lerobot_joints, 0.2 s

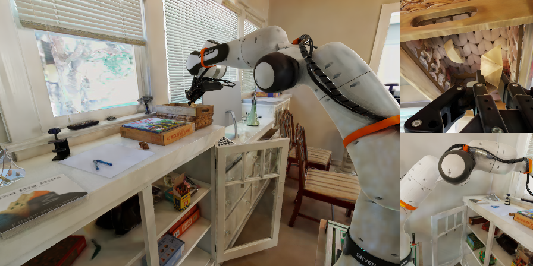R joints -15 38 -16 -61 19 131 -20, 798 -343 147, 52 -14 -84, 23 97 -2, 20. Camera 125 526 294, 56 -78 -29, -82 -57 -2
{"j1.pos": -14.6, "j2.pos": 38.2, "j3.pos": -15.7, "j4.pos": -61.3, "j5.pos": 19.0, "j6.pos": 130.9, "j7.pos": -20.1, "grip.pos": 23}

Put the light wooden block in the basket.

{"j1.pos": -18.2, "j2.pos": 44.6, "j3.pos": -13.1, "j4.pos": -56.3, "j5.pos": 22.9, "j6.pos": 136.2, "j7.pos": -23.2, "grip.pos": 0}
